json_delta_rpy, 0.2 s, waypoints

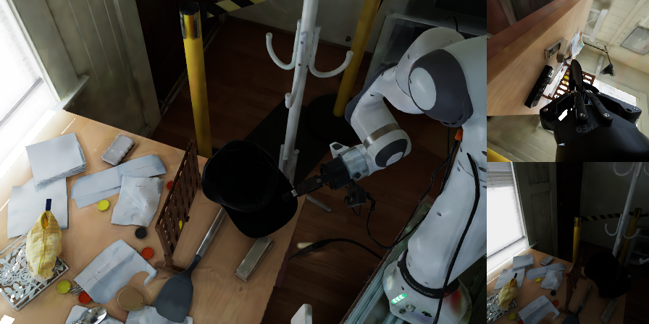R 372 48 140, 47 86 -21, -24 35 91, 9. Camera 110 563 1144, 35 -44 -83, -78 -63 0

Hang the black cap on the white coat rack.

{"arm": {"position": {"x": 7.4, "y": -19.7, "z": 13.1}, "rotation": {"roll": -3.9, "pitch": -11.6, "yaw": -6.0}, "grip": 0.00}}
